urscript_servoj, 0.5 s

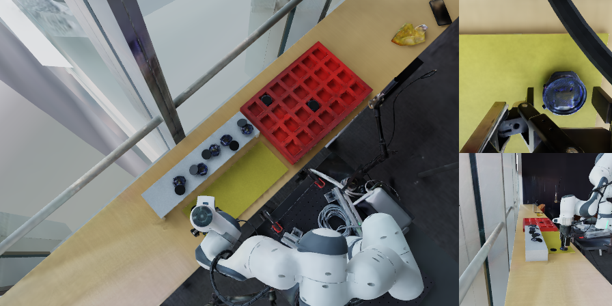R joints 66 40 -29 -115 34 148 13, 476 347 22, 0 0 -100, -1 100 0, 66. Camera 341 362 1466, 20 -19 -96, -67 -74 1
servoj([1.1557, 0.7017, -0.5036, -2.0118, 0.5940, 2.5905, 0.2277])
rq_move(63)

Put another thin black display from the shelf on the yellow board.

servoj([1.1918, 0.6556, -0.6123, -1.9418, 0.5438, 2.4506, 0.3827])
